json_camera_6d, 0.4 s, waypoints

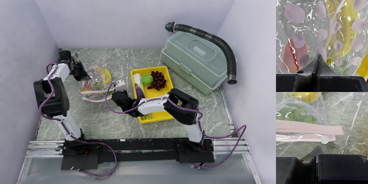R -118 18 1001, -38 -50 78, 91 -35 23, 0. L -305 -92 1038, 27 -2 96, 84 -49 -25, 0. Camera 942, 1 -51 -86
{"right": {"position": [-0.118, 0.018, 1.001], "rotation": [-0.161, -0.795, -0.585, 0.909, -0.351, 0.226], "gripper": 0.000}, "left": {"position": [-0.305, -0.092, 1.038], "rotation": [-0.477, -0.871, 0.119, 0.835, -0.491, -0.247], "gripper": 0.000}}

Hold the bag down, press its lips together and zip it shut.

{"right": {"position": [-0.123, 0.013, 1.020], "rotation": [-0.173, -0.796, -0.580, 0.910, -0.355, 0.215], "gripper": 0.000}, "left": {"position": [-0.316, -0.105, 1.050], "rotation": [-0.471, -0.881, 0.042, 0.854, -0.467, -0.231], "gripper": 0.000}}
